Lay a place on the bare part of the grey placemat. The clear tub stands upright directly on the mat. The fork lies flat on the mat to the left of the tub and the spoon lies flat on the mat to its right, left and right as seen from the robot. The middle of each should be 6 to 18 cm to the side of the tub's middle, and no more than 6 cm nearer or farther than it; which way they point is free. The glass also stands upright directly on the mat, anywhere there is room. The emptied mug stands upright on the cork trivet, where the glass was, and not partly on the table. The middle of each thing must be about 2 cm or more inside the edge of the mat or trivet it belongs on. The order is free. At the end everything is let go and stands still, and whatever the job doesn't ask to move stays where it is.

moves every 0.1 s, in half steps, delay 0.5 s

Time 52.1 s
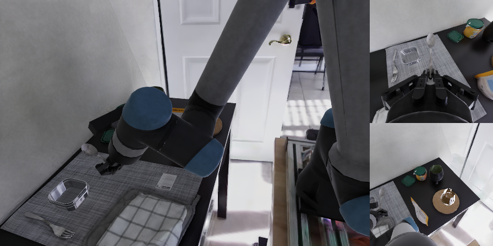C533 R447610372455580539565500576014

R478536509
R478536509
R476538511
R473542511
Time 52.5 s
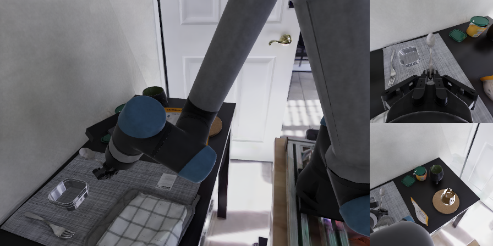C533 R444615373455580539565500576014

R473544511
R472544512
R472544512
R478536509
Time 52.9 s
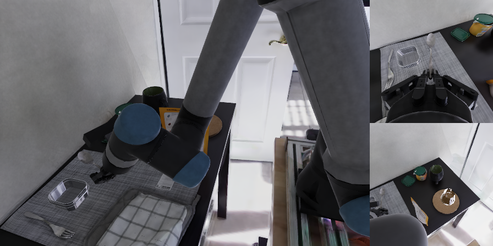C533 R441619374455580539565500576014

R485530508
R490524505
R494522503
R497520503
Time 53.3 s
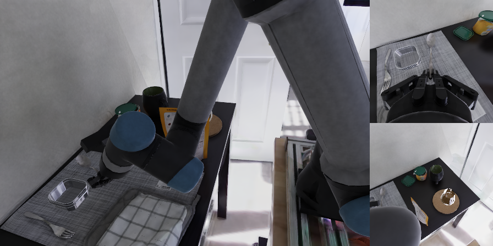C533 R438624375455580539565500576014

R499516501500500500520
R500512503500500500520
R501508501500500500520
R501506501500500500520
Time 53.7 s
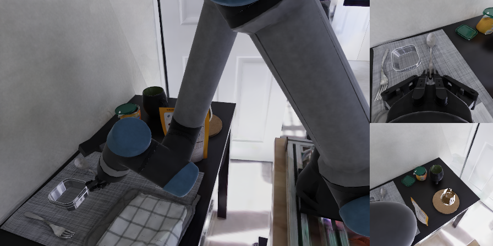C533 R436627375455580539565500576014

R501506501500500500514
R501506501
R501506501
hold
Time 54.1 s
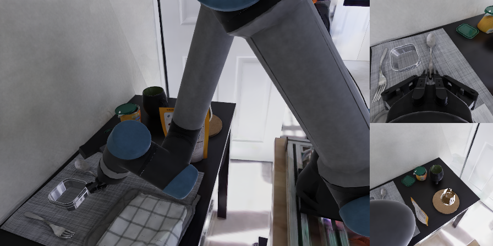C533 R436628376454580539565500576020

hold
hold
hold
hold
